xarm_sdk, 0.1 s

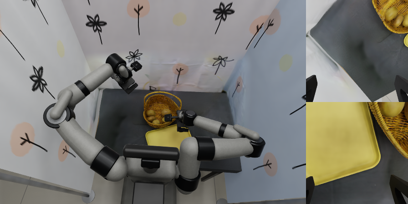R 312 -166 151, 4 2 -100, 100 4 4, 89. L 396 161 418, 29 0 -96, -63 -75 -19, 89. Camera -157 -1 1197, 51 1 -86, 7 -100 2
right.set_servo_cartesian([312.2, -166.4, 150.9, 177.8, -1.2, 92.3])
right.set_gripper_position(840)
left.set_servo_cartesian([395.6, 160.7, 418.3, -169.0, -12.6, -42.3])
left.set_gripper_position(842)

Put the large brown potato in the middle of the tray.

right.set_servo_cartesian([315.8, -156.9, 152.5, 177.1, -2.7, 92.8])
right.set_gripper_position(668)
